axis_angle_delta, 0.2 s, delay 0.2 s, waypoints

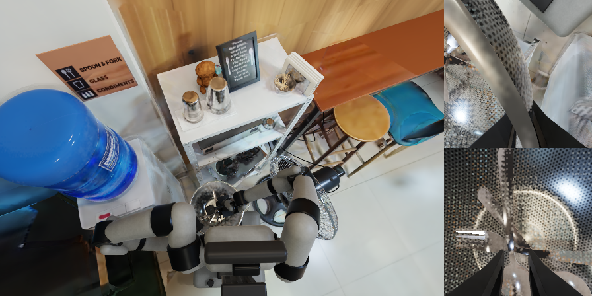R 160 57 -535, -12 39 -91, 96 29 0, 23. L 103 170 -525, 35 -21 -91, -53 76 -38, 12. Camera 36 56 680, 36 -2 -93, -3 -100 1

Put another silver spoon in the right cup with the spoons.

right position: -0.1 0.1 0.2; rotation: 0.34 0.32 0.88 0.4; gripper: 2.4
left position: -0.1 0.0 0.0; rotation: 0.41 0.86 0.31 0.2; gripper: 0.0
